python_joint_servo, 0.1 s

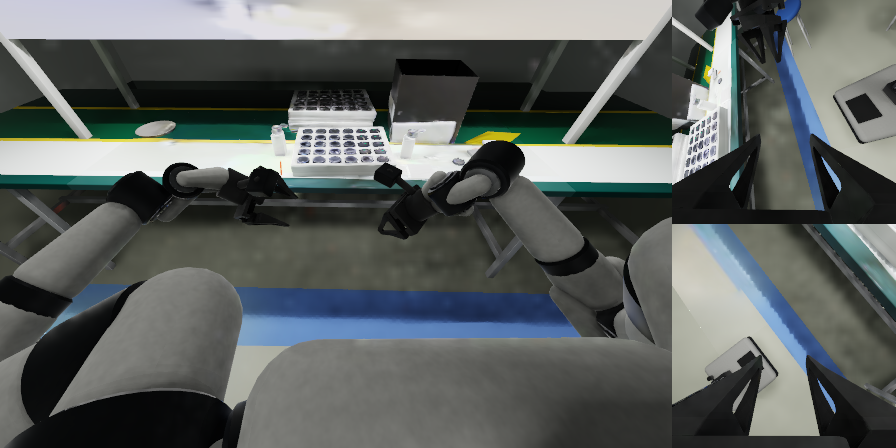R joints -14 39 -18 -147 39 89 -11, 445 -62 175, 34 43 -84, 79 -62 0, 52. L joints 15 72 28 -135 26 -10 -73, 434 162 228, 12 -77 -63, -85 25 -46, 61. Torso joints 594. Base. Camera 64 61 568, 69 0 -72, -1 -100 0
right.servo_j([-0.239, 0.683, -0.314, -2.563, 0.673, 1.560, -0.186])
right.gripper.move(0.052)
left.servo_j([0.267, 1.262, 0.486, -2.353, 0.458, -0.181, -1.275])
left.gripper.move(0.061)
torso.move(0.594)
base.move(0.000, 0.000, 0.000)

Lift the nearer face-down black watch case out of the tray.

left.gripper.move(0.060)
base.move(0.010, 0.001, -0.002)
